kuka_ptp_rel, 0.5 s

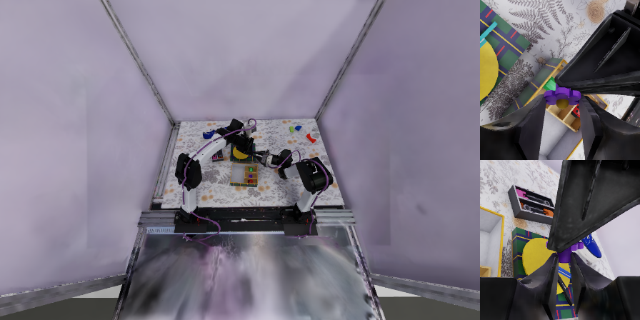R joints 18 102 32 75 -58 -39, 338 -54 157, 24 97 5, 70 -21 68, 13. L joints -34 113 101 -43 30 -2, 343 -32 167, 13 -69 -71, -70 -57 43, 32. Camera -169 10 958, 50 2 -86, 0 -100 -2

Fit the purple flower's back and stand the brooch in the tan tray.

R: PTP_REL {A1 -0.53, A2 -0.21, A3 -0.09, A4 -2.92, A5 1.50, A6 -0.34}
R: GRIP(28.7)
L: PTP_REL {A1 0.53, A2 -1.03, A3 -1.00, A4 0.08, A5 -0.05, A6 -0.38}
L: GRIP(0.0)
